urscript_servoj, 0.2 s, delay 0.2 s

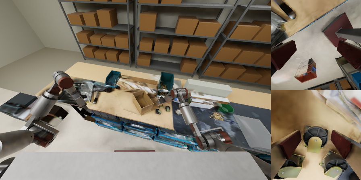R joints 129 -84 -103 -64 13 82 -10, 590 -270 31, 32 5 -94, 32 -94 6, 61. L joints -116 -71 119 -111 -36 121 2, 465 411 199, -1 -4 -100, -69 -72 3, 84. Torso joints 364. Base. Camera 63 0 830, 67 -1 -74, 0 -100 1
servoj([2.2545, -1.4738, -1.8017, -1.1140, 0.2241, 1.4329, -0.1722]) # right
rq_move(69) # right
servoj([-2.0314, -1.2336, 2.0764, -1.9349, -0.6360, 2.1093, 0.0429]) # left
rq_move(0) # left
set_torso([0.364])
set_base([0.000, 0.000, 0.0000])

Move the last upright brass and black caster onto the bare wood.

servoj([2.2539, -1.4740, -1.8018, -1.1225, 0.2239, 1.4477, -0.1722]) # right
rq_move(74) # right
set_base([0.000, 0.000, 0.0002])
